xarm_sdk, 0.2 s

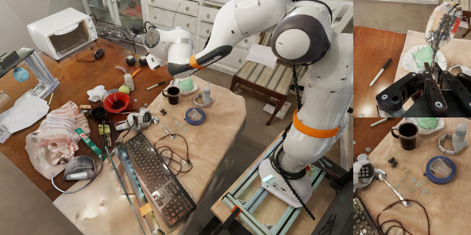R 662 10 233, 25 -56 -79, -91 -42 1, 9. Camera 37 560 888, 45 -40 -80, -66 -75 0
arm.set_servo_cartesian([661.8, 9.8, 232.8, 179.5, -37.7, -65.0])
arm.set_gripper_position(89)

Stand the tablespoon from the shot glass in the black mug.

arm.set_servo_cartesian([659.3, 12.8, 195.0, 179.6, -37.7, -65.1])
arm.set_gripper_position(4)
